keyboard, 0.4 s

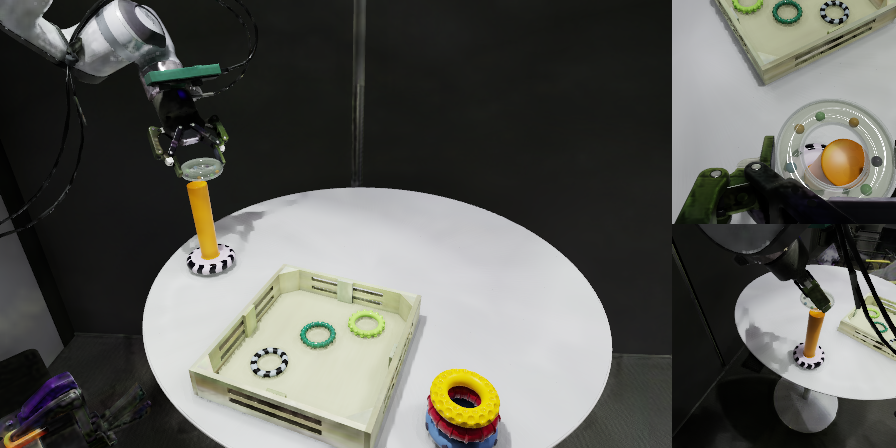R -266 328 818, 41 76 -50, -78 1 -62, 85. Camera 548, 0 48 88, 100 0 0

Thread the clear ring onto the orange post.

> x40
